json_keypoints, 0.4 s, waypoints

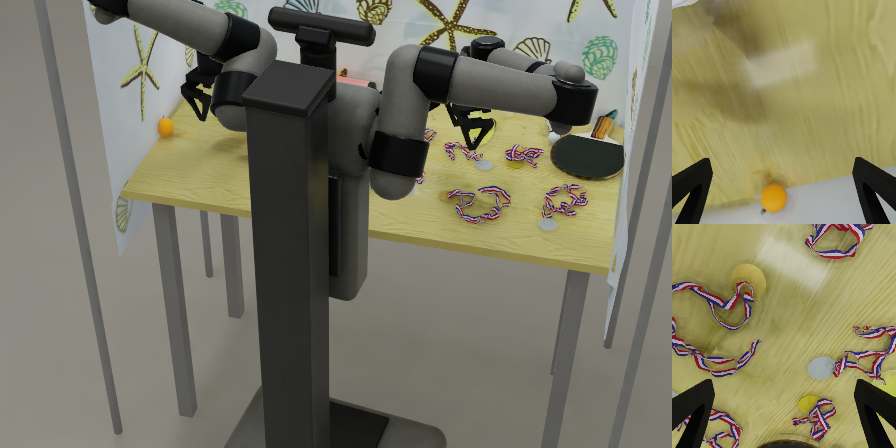R 411 -170 129, 1 0 -100, 82 57 1, 89. L 319 353 133, 0 0 -100, -98 18 0, 89. Base. Camera -1428 -581 1332, 74 28 -61, 35 -94 0
{"right": {"points": [410.4, -170.3, 248.8, 366.5, -201.7, 128.4, 456.0, -138.9, 129.1]}, "left": {"points": [318.9, 353.5, 253.5, 265.5, 363.2, 133.3, 372.7, 343.5, 133.6]}, "base": [0.0, 0.0, 0.000]}

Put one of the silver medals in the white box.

{"right": {"points": [409.9, -170.3, 248.2, 366.1, -201.6, 127.8, 455.4, -138.5, 128.5]}, "left": {"points": [319.7, 354.1, 253.0, 265.4, 363.3, 133.2, 372.6, 343.1, 132.8]}, "base": [19.4, -1.1, 0.000]}
